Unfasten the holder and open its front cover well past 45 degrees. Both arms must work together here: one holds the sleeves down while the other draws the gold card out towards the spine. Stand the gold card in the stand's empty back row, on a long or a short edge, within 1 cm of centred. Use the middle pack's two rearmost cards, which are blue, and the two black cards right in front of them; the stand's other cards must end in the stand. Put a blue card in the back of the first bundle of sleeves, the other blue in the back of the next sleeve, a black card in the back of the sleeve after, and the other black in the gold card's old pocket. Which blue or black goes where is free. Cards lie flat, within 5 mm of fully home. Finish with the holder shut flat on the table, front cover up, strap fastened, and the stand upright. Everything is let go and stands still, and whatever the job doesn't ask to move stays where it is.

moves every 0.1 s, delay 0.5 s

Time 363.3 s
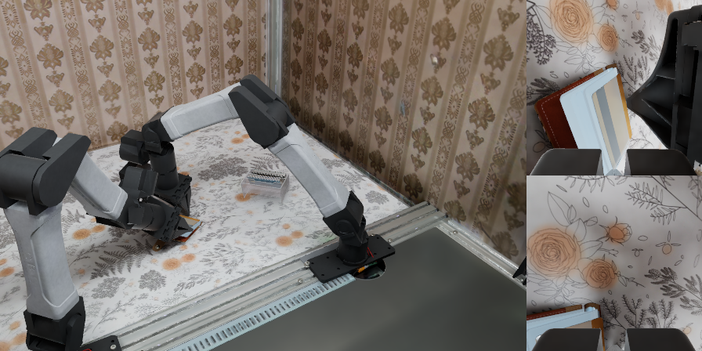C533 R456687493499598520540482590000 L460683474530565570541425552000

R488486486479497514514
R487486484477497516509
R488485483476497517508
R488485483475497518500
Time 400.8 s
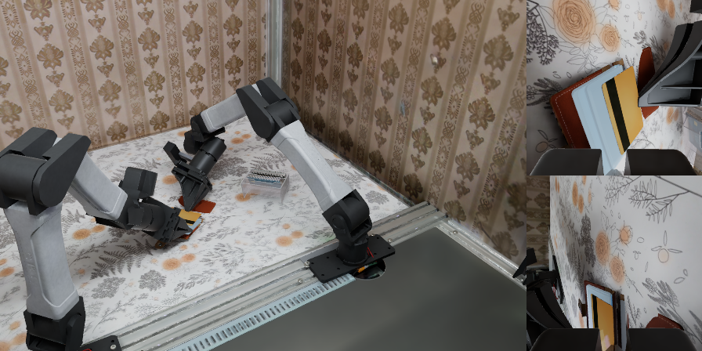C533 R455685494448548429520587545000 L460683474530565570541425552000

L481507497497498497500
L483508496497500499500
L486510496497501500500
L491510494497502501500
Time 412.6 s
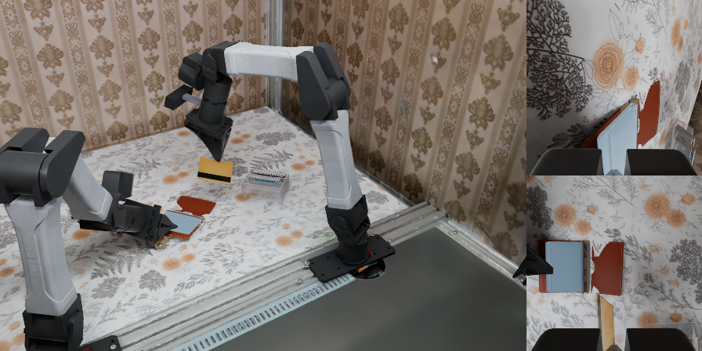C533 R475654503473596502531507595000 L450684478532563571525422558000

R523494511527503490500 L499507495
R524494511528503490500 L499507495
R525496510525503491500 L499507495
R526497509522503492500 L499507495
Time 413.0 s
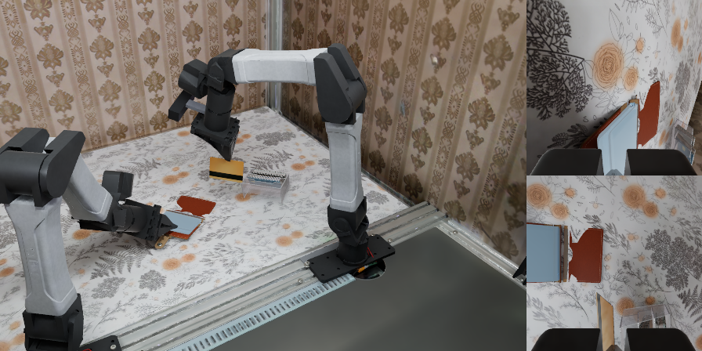C533 R482653503481594528529478593000 L450684478532563571525422558000

R525498508519503494500 L499507495
R522500507516503495500 L499507495
R518500506514502495500 L499507495
R512499506510502496500 L499507495
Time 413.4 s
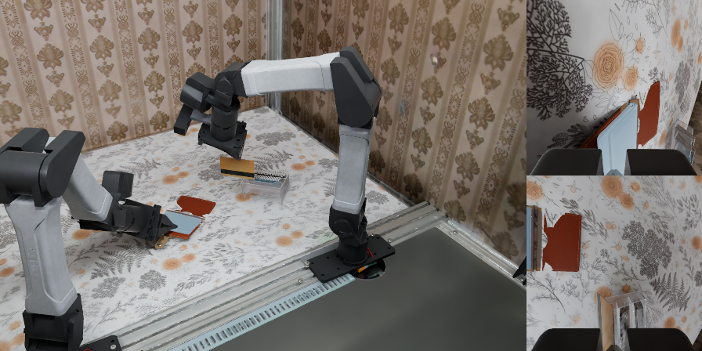C533 R489652502487586550525454585000 L450684478532563571525422558000

R509499505509502497500 L499507495
R508499505508501498500 L499507495
R509500504508501497500 L499507495
R509500503508501497500 L499507495
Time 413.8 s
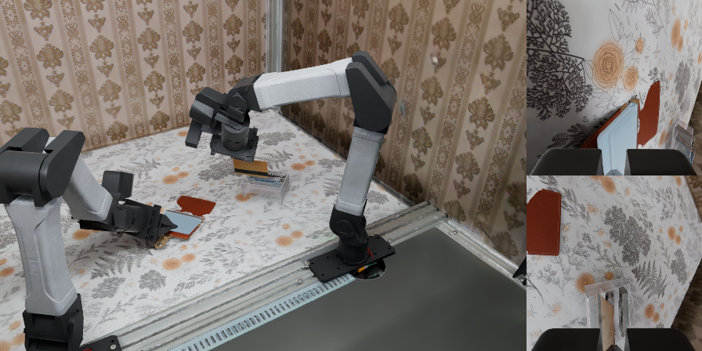C533 R496653503492577563523440577000 L450684478532563571525422557000

R508500503508501497500 L499507495
R507500504508501497500 L499507495
R504499505506501498500 L499507495
R502498505505501498500 L499507495
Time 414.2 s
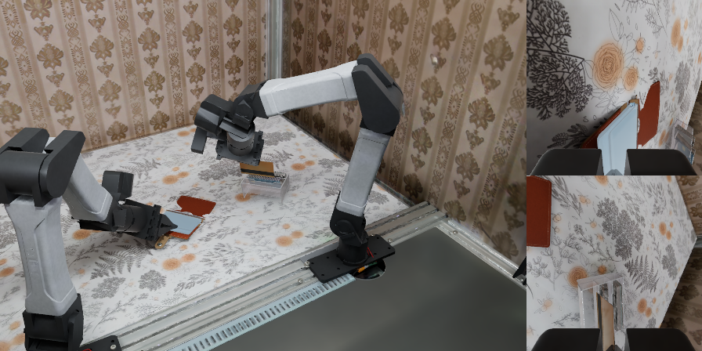C533 R500653503493573568522435573000 L450684478532563571525422557000

R501497504504501499500 L499507495
R500498504503501499500 L499507495
R500499503503501499500 L499507495
R500499503503501498500 L499507495
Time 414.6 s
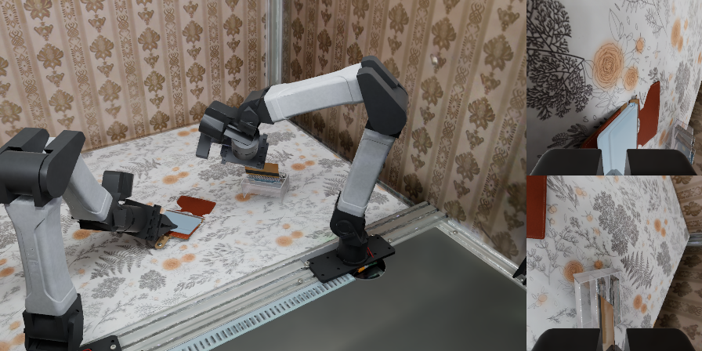C533 R502654502494570571520431570000 L450684478532563571525422557000

R500500503502501498500 L499507495
R500501502 L499507495
R499502502 L499507495
R499502501 L499507495
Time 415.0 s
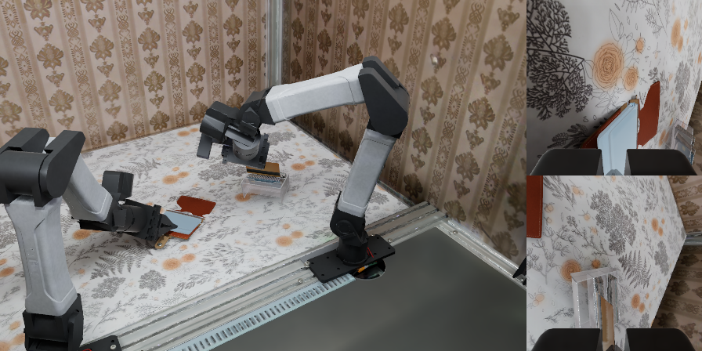C533 R503654503494569572521430569000 L450684478532563571525422557000

R499502501 L499507495
L499507495
L499507495
L499507495
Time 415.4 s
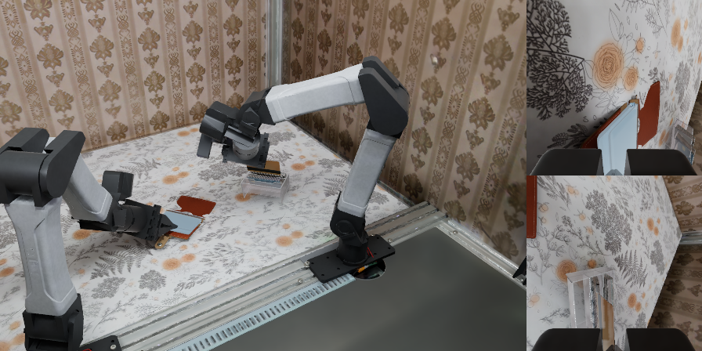C533 R503653503495568574521429567000 L450684478532563571525422557000

L499507495
L499507495
R498503500 L499507495
R498507501 L499507495
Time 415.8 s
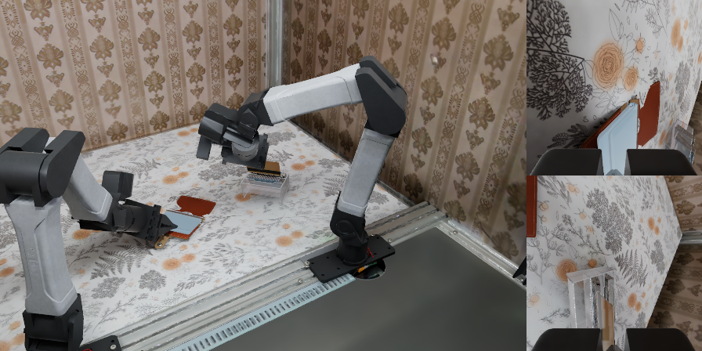C533 R503654503496568574520428567000 L450684478532563571525422557000

R499511501499499501500 L499507495
R502514500 L499507495
R505515499498499498500 L499507495
R505514499498499497500 L499507495
R504514499498499497500 L499507495
R504515499499499497500 L499507495
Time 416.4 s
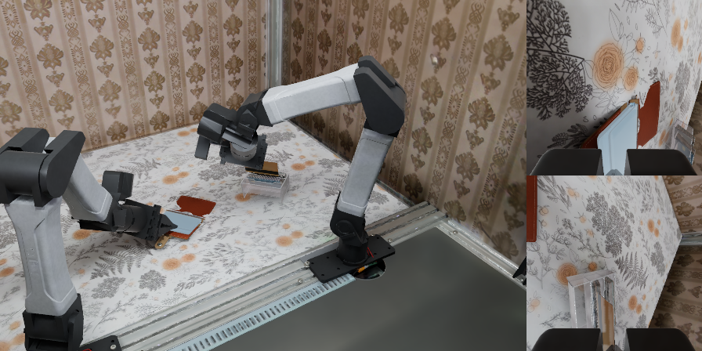C533 R501654504495567574522428566000 L450684478532563571525422557000

R505515499 L499507495
R506514499499499497500 L499507495
R506514500499499497500 L499507495
R505515501499500497500 L499507495
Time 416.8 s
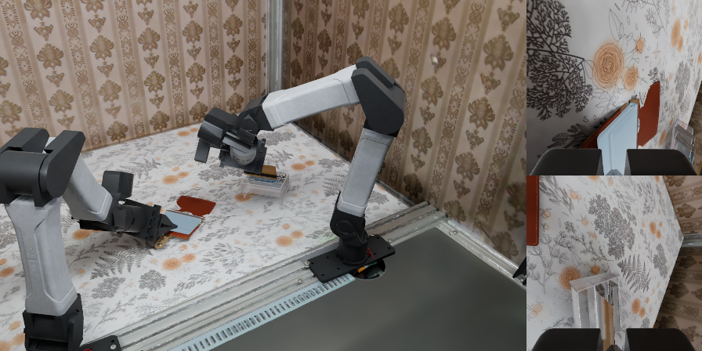C533 R501657504494567574522428566000 L450684478532563571525422557000

R506515502499500497500 L499507495
R507515502499500497500 L499507495
R507512502499500497500 L499507495
R507511502499500497500 L499507495
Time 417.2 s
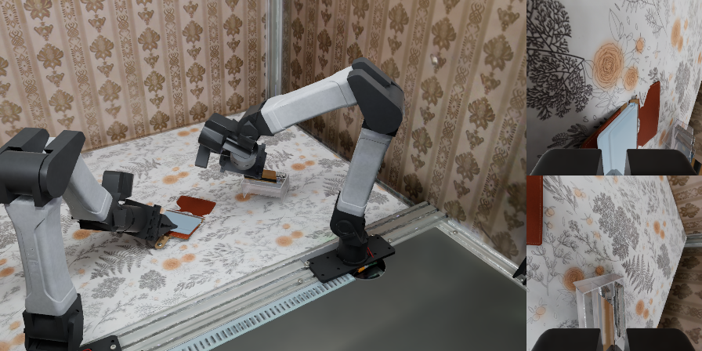C533 R501660504493567574522428566000 L450684478532563571525422557000

R507510502499500497500 L499507495
R507510502499500497500 L499507495
R507511502499500497500 L499507495
R507509501498500497500 L499507495
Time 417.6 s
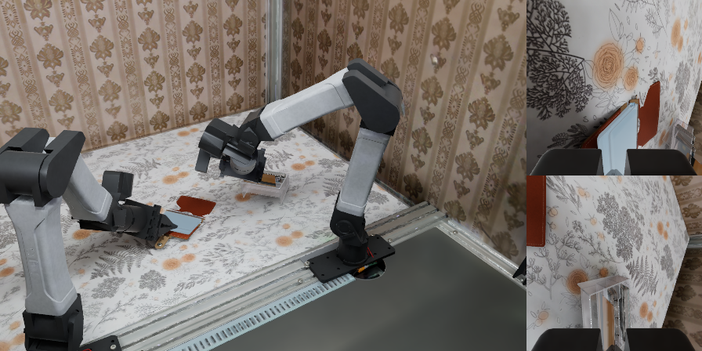C533 R500663504493566575522428566000 L450684478532563571525422557000

R508507501498500497500 L499507495
R507506501498500497500 L499507495
R507506500498500497500 L499507495
R506506500498500497500 L499507495
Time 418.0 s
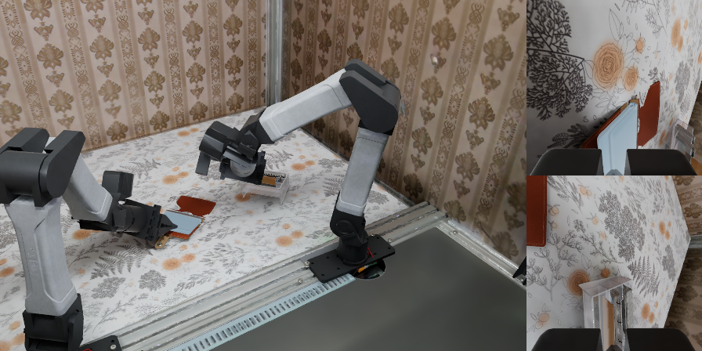C533 R500665505493566575522428566000 L450684478532563571525422557000

R506506500 L499507495
R505505499 L499507495
R503504499 L499507495
R502502499 L499507495
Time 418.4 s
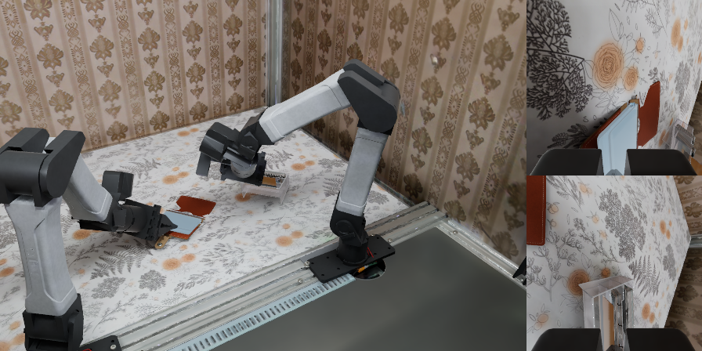C533 R501666505493566575522428566000 L450684478532563571525422557000

R502502499 L499507495
L499507495
L499507495
L499507495
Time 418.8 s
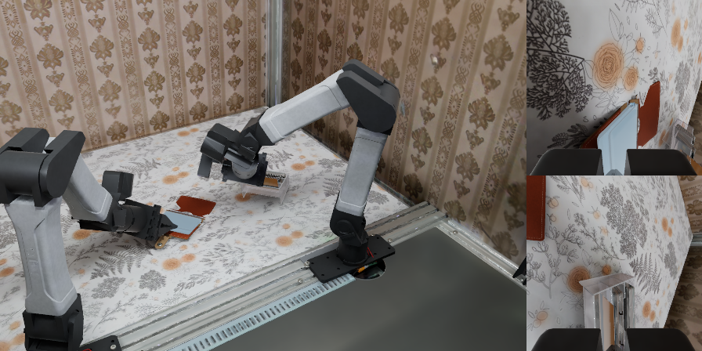C533 R502667505495567574520428566000 L450684478532563571525422557000

L499507495
L499507495
R499499500501500501514 L499507495
R500499500501500501512 L499507496
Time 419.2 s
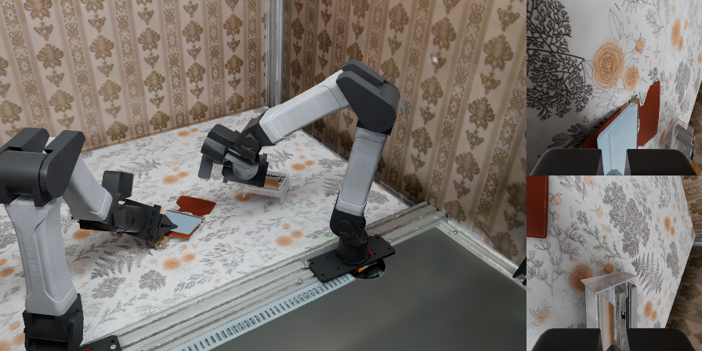C533 R502667505495567574520428567000 L450684478532563571525422557000

R500499500500500501511 L499507495
R499498500 L499507495
R498498501 L499507495
R498498501 L499507495
R498498501 L499507495
R498498501 L499507495
R498498501 L499507495
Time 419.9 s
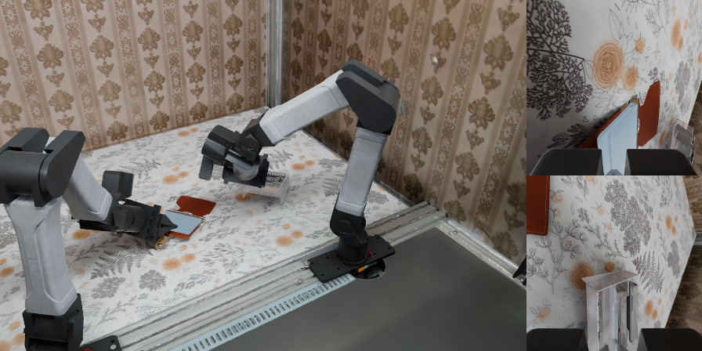C533 R503668505495568573519428567011 L450684478532563571525422557000

R499496499 L499507495
R499493496 L499507495
R499491495 L499507495
R497489493 L499507495
R495487493501500503500 L499507495
R493485493502500504500 L499507495
R490479495502500505500 L499507495
R490475496503500505500 L499507495
R490473497503500505500 L499507495
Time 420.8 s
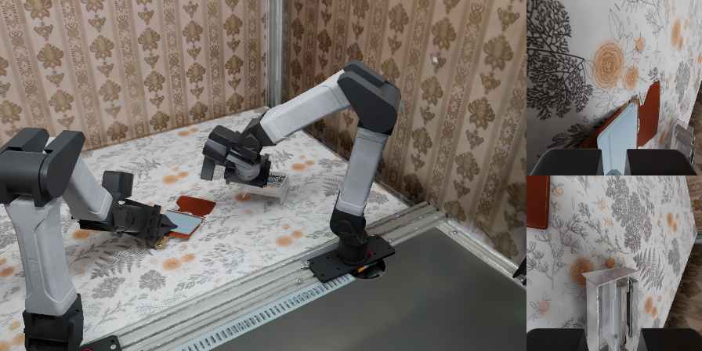C533 R504667504497568573518429568011 L450684478532563571525422557000

R491473497503500505500 L499507495
R492479499503501505500 L499507495
R492484499503500504500 L499507495
R494488499503500503500 L499507495
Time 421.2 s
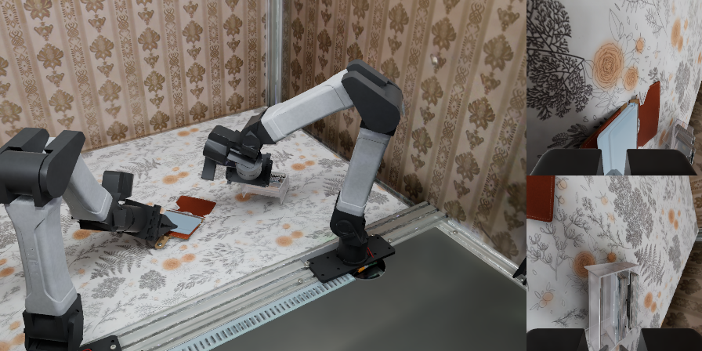C533 R505665503498569572517429569011 L450684478532563571525422557000

R494489499503500503500 L499507495
R494489500503500503500 L499507495
R494489500503500503500 L499507495
R495490500503500503500 L499507495
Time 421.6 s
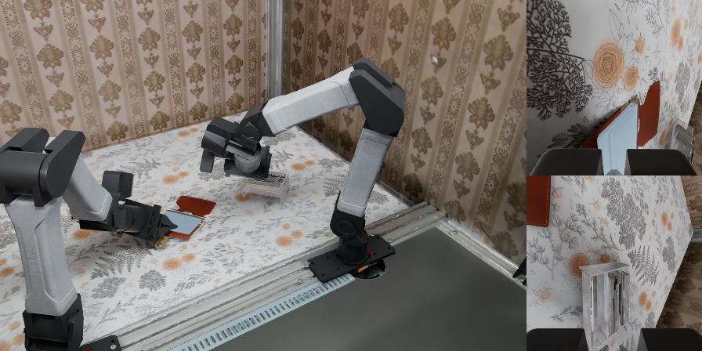C533 R504661502497569572518429569011 L450684478532563571525422557000

R497494500 L499507495
R499497500 L499507495
L499507495
L499507495
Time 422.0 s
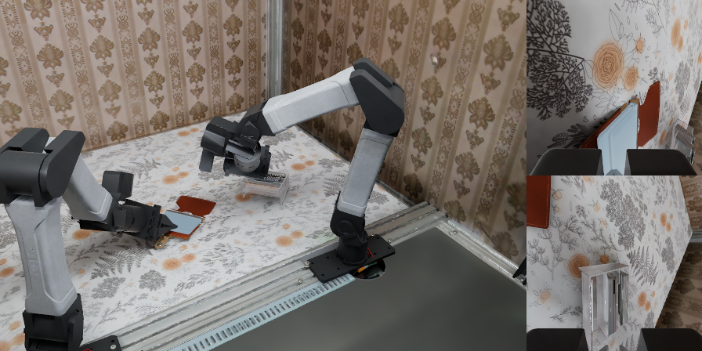C533 R504660502497569572518429568011 L450684478532563571525422557000

L499507495
L499507495
R499506505498498501510 L499507495
R497511510496496503510 L499507495
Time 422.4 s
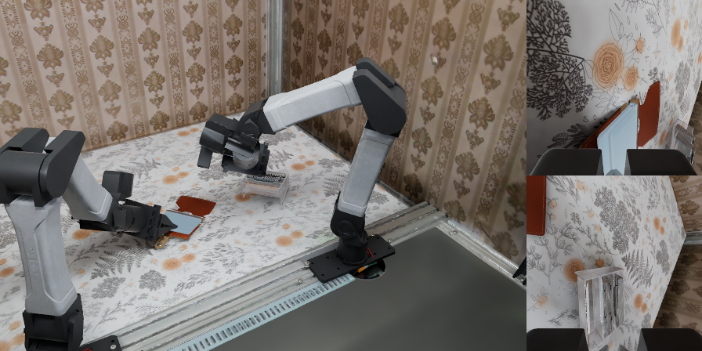C533 R503658502495567574520428567011 L450684478532563571525422557000

R497517514494494503500 L499507495
R505524514491492500500 L499507495
R508529512490490497500 L499507495
R506530509490489498500 L499507495
R505527506492491497500 L499507495
R506526504493493496500 L499507496
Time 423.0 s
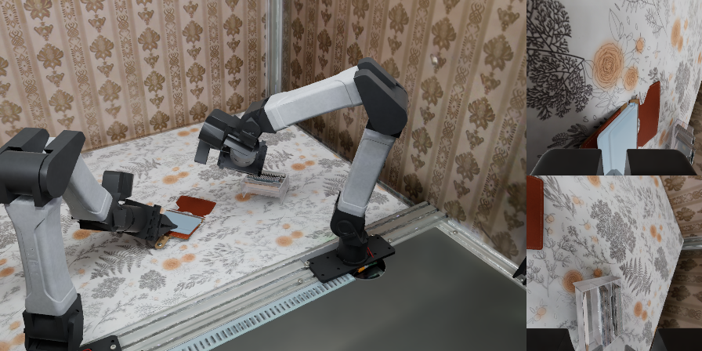C533 R500657504490566575524429566022 L450684478532563571525422557000

R507524503494495495500 L499507495
R508524503495497495500 L499507495
R509525502496497495500 L499507495
R509527502496498495500 L499507495
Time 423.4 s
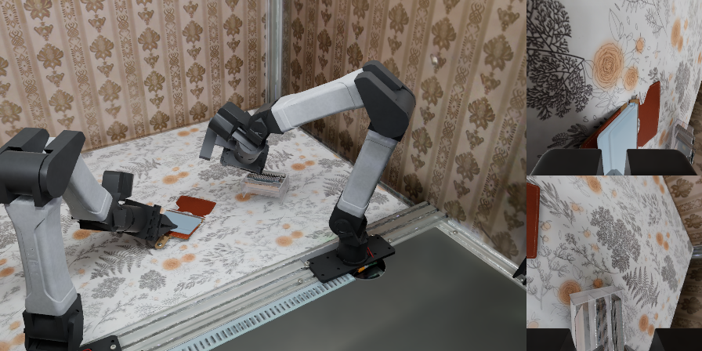C533 R499661509483569571524433571021 L450684478532563571525422557000

R510526500495498494500 L499507495497500501500
R510525500495498494500 L499507495
R510524500495498494500 L499507496
R510525501495499494500 L499506496
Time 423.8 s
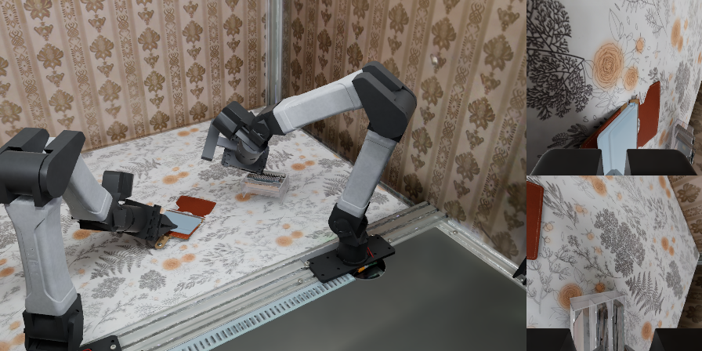C533 R499663511479569569522435572021 L450684478532563571525422557000

R510525501495499494500 L499506496
R510524499495499494500 L499506496
R510522498496499495500 L499506497
R509521498496499495500 L499506497
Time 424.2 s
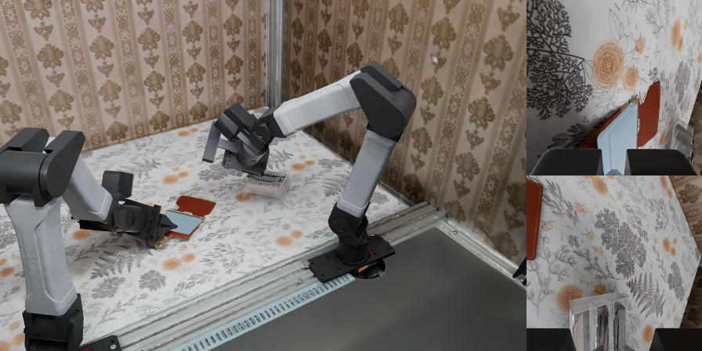C533 R499665512479569569522435573021 L450684478532563571525422557000

R509520497496499495500 L499506496
R509520498496499495500 L499506496
R508516498496499495500 L499506497
R504509499498499497500 L499506497
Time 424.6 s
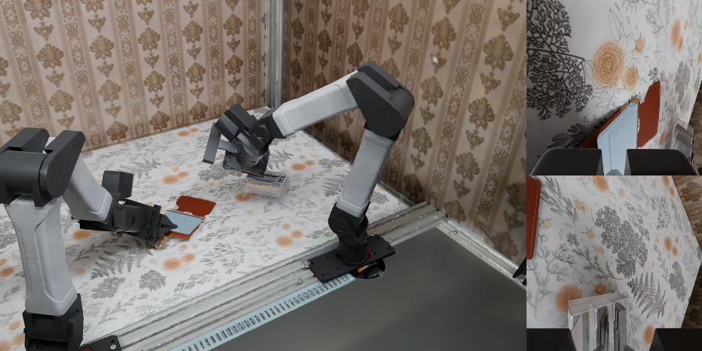C533 R499666513479570569522435573021 L450684478532563571525422557000

R501503499 L499506496
L499506497
L499506496
L499506496
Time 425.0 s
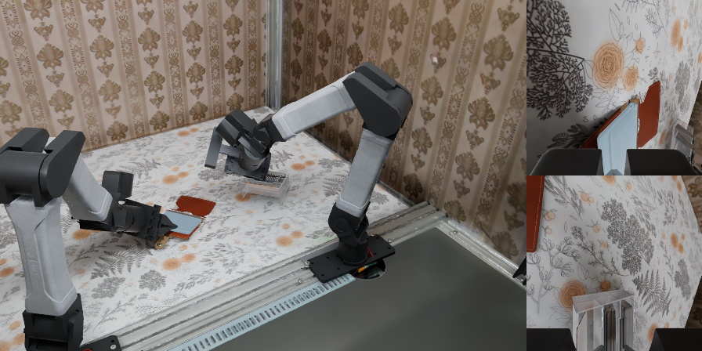C533 R501670513481572567519436574021 L450684478532563571525422557000

L499506497
L499506497
L499506497
L499506497
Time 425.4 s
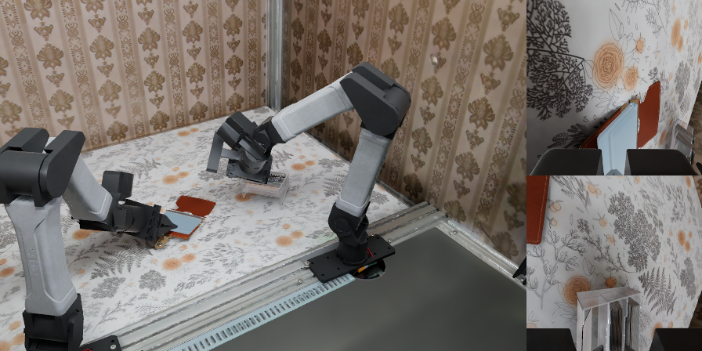C533 R502671513482573566517436575021 L450684478532563571525422557000

R500499503 L499506496
R501498505 L499506497
R502498506 L499506497
R501498506 L499506497
R500498505 L499506496
R499498505 L499506496
R499498504 L499506497
R499498503 L499506497
R499497502 L499506497
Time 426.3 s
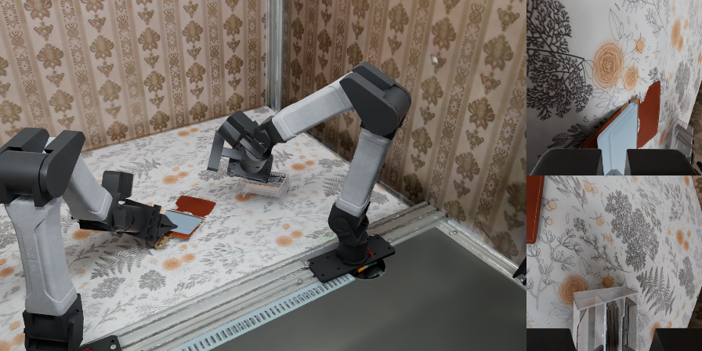C533 R502671513482573566518436575021 L450684478532563571525422557000

R499495501 L499506497
R498494500 L499506497
R498492499 L499506496
R497490499 L499506497
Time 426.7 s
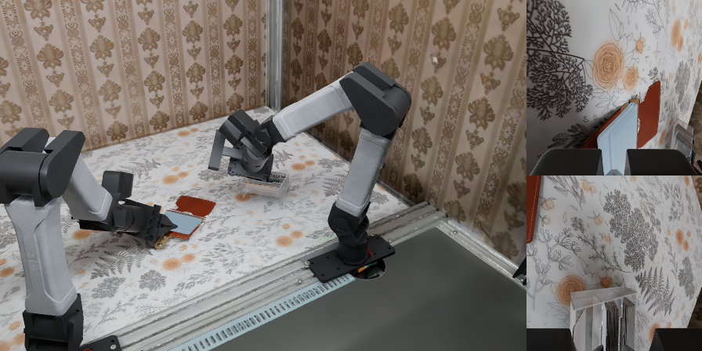C533 R502671514482573566517436575021 L450684478532563571525422557000

R496488499 L499506497
R494487500501500503500 L499506497
R493486501502500504500 L499506497
R492486502502500504500 L499506497
R491486502502500504500 L499506497
R491486502502500504500 L499506497
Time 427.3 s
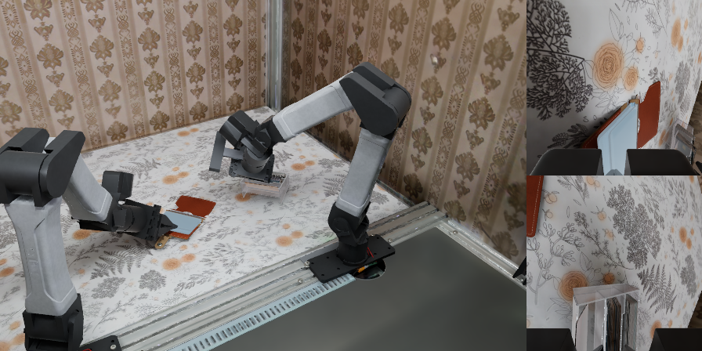C533 R504672514484574565516437576021 L450684478532563571525422557000

R492486502502500504500 L499506497
R493488502502500504500 L499506497
R496491501501501503500 L499506497
R498495500 L499506497
R499498500 L499506497
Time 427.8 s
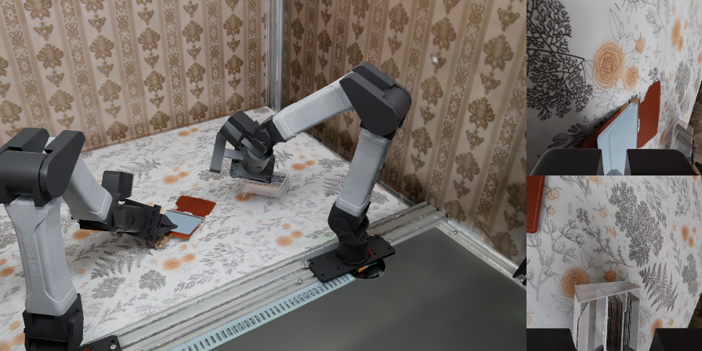C533 R504672514485575565515437576021 L450684478532563571525422557000

L499506497
L499506497
L499506497
L499506497
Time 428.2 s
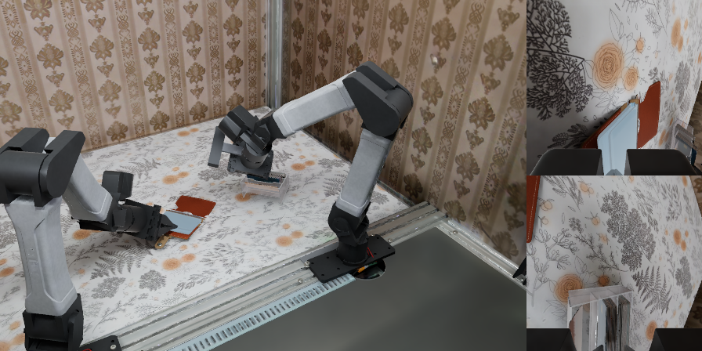C533 R502669514483574566518437575021 L450684478532563571525422557000

L499506497
R499501498498499501500 L499506497
R499501497496499501500 L499506497
R498502496493500502500 L499506497
R497503496492500503500 L499506497
R496506497487500505500 L499506497
R499510498482500506500 L499506497
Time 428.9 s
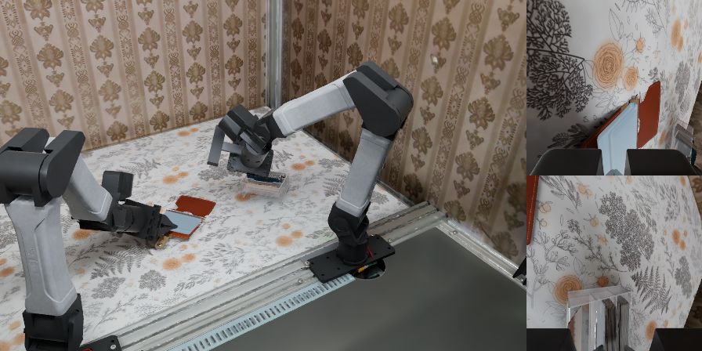C533 R502669514483573566518437575021 L450684478532563571525422557000

R499511501484500505500 L499506497
R497512501487499504500 L499506497
R498514500488499502500 L499506497
R501514501489499500500 L499506497
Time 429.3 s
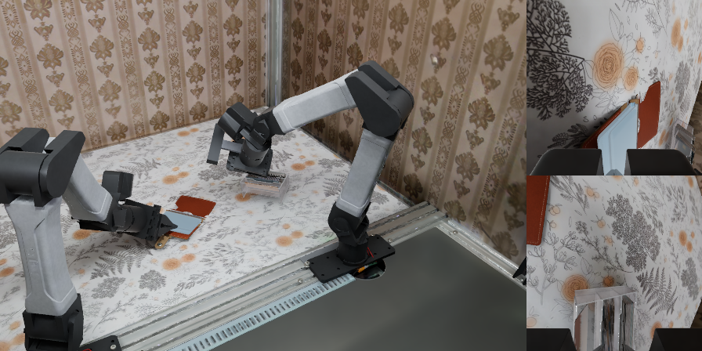C533 R502668513481576562518440578021 L450684478532563571525422557000

R501512503492499500500 L499506497
R501510505495499499500 L499506497
R502509506496499498500 L499506497
R503508507497499498500 L499506497
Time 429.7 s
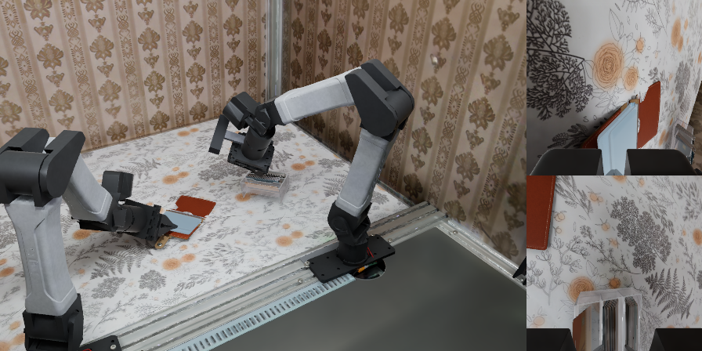C533 R501668513477583551522453586021 L450684478532563571525422557000

R504508506497499498500 L499506497
R504509504497499498500 L499506497
R502506502498499498500 L499506497
R501503500498499498500 L499506497
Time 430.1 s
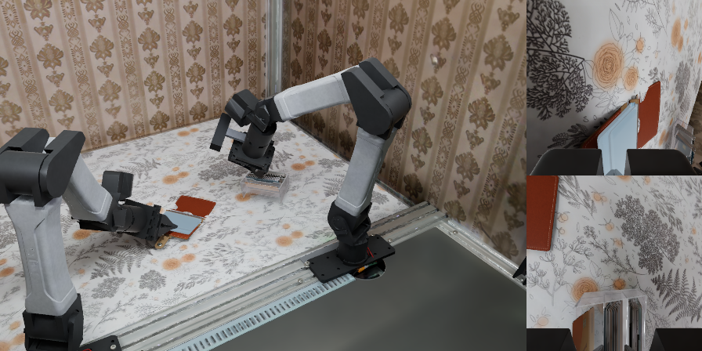C533 R501669513475585546523459588021 L450684478532563571525422557000

R501501499498499498500 L499506497
R500499498 L499506497
L499506497
L499506497
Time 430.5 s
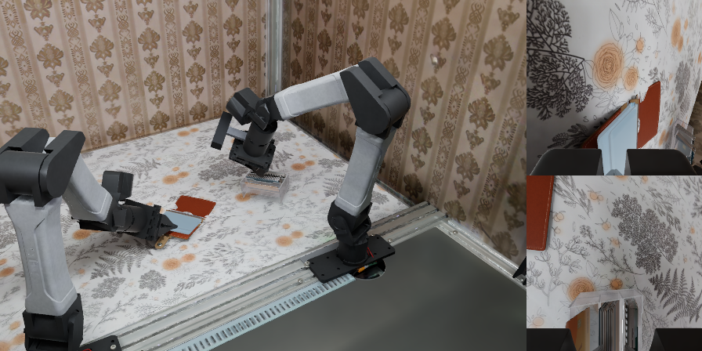C533 R502669515475585546523459588021 L450684478532563571525422557000

L499506497
R500502500 L499506497
R500502500 L499506497
R500502500 L499506497
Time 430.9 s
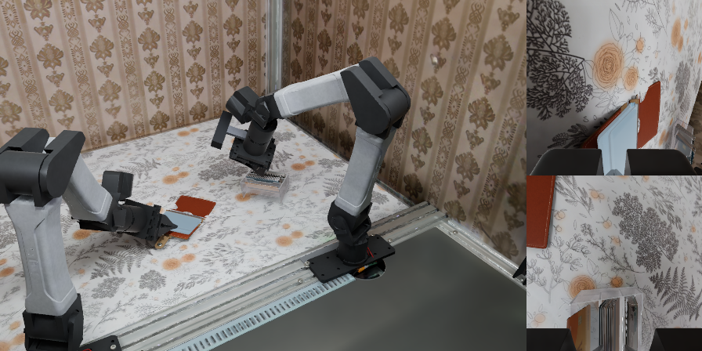C533 R502669514476586545523460589021 L450684478532563571525422557000

R500502500 L499506496
L499506497
L499506497
L499506497
L499506497
L499506497
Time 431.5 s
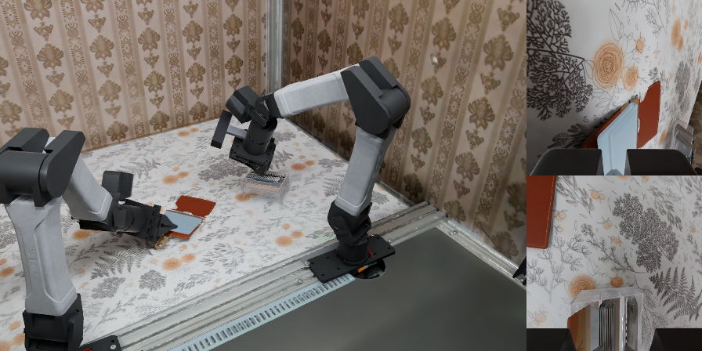C533 R502668514476586545523460589021 L450684478532563571525422557000

L499506497
L499506497
L499506497
L499506497
L499506497
R500501498501500499500 L499506497
R499502497503500499500 L499506497
R500503496504501499500 L499506497
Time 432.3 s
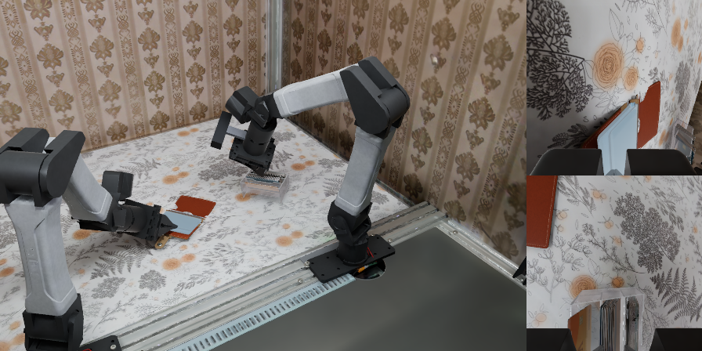C533 R502669514476586544522460589021 L450684478532563571525422557000

R500504494505501498500 L499506497
R504508496504502498500 L499506496
R508512498503503498500 L499506497
R511512500501503498500 L499506497
R511510500499503498500 L499506497
R510509501498503498500 L499506497
R509509502497502499500 L499506497
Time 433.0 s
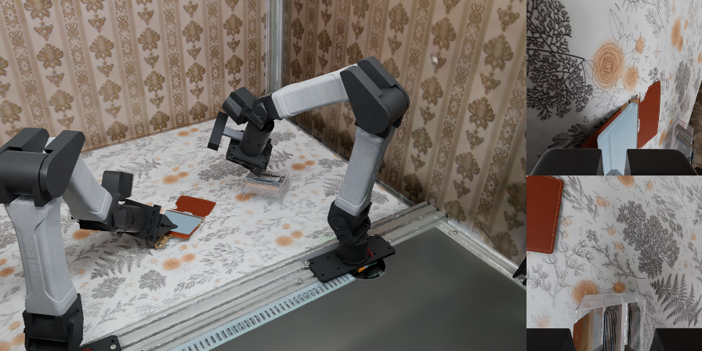C533 R500668513475585546520458589021 L450684478532563571525422557000

R509509503496502499500 L499506497
R508507503496502500500 L499506497
R506506502497501499500 L499506497
R506506503 L499506497
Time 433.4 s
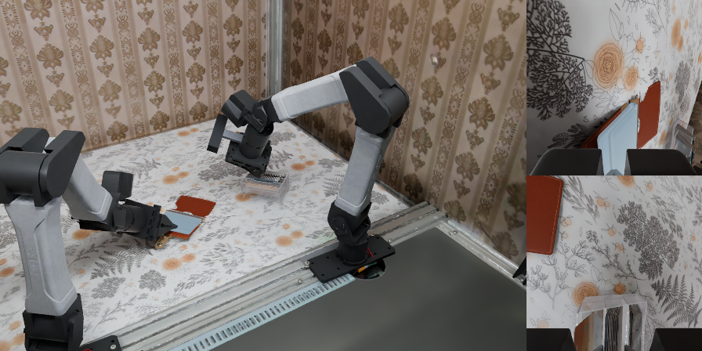C533 R500669513475585547520457588021 L450684478532563571525422557000

R506506503 L499506497
R507507503 L499506497
R507507503 L499506497
R507507504 L499506497
